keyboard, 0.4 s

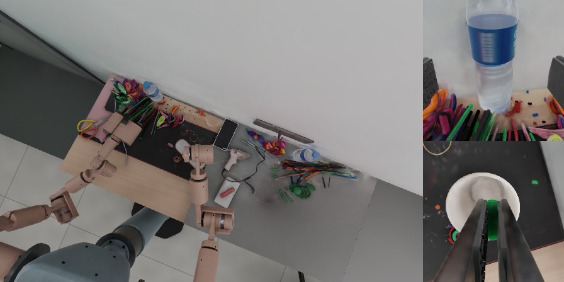R -92 1155 11, -1 100 0, 70 0 -72, 6. L -350 1116 246, 50 24 83, 86 1 -52, 81. Camera 1249, 0 100 7, 100 0 0

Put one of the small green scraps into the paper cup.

R> a7 r1 w2 q2 x1
